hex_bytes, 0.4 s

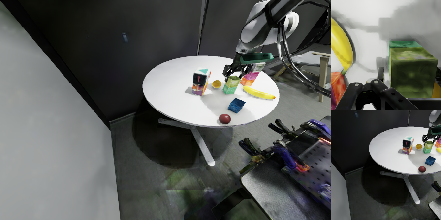R 390 370 585, 0 100 1, -100 0 -2, 76. Camera 455, -6 71 70, 100 8 0

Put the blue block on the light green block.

7FD80080380080080022A
